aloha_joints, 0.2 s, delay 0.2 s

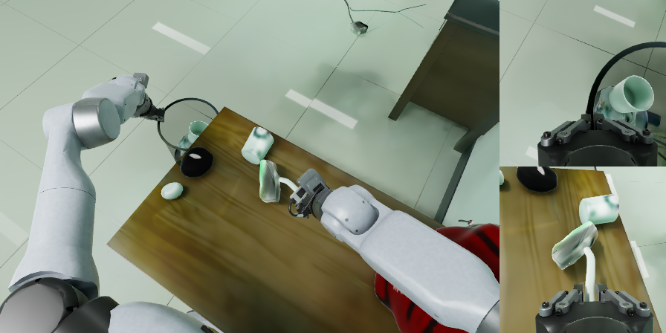R joints -131 -63 86 105 86 -34 -2, 498 43 145, 34 39 -85, 94 -23 27, 19. L joints 157 46 -41 -35 -158 30 14, 567 643 -73, 33 8 -94, 41 -91 7, 5. Camera 132 -36 980, 38 25 -89, 55 -83 0
[2.744, 0.811, -0.707, -0.608, -2.755, 0.525, 0.250, 0.05, -2.286, -1.099, 1.505, 1.836, 1.507, -0.601, -0.029, 0.21]

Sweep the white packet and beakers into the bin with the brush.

[2.744, 0.811, -0.707, -0.608, -2.755, 0.525, 0.250, 0.00, -2.286, -1.100, 1.503, 1.839, 1.508, -0.597, -0.029, 0.00]
